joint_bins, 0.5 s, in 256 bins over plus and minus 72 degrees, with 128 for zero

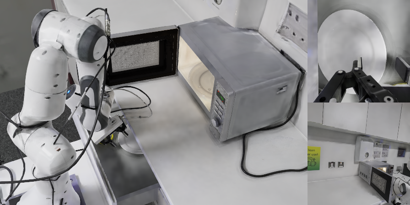R joints 22 19 17 -153 -109 150 53, 308 216 -149, 48 -13 -87, -88 -7 -47, 58. Camera 1 -807 1080, 30 66 -69, 91 -41 0

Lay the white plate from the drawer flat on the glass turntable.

127 133 127 131 122 126 131 170
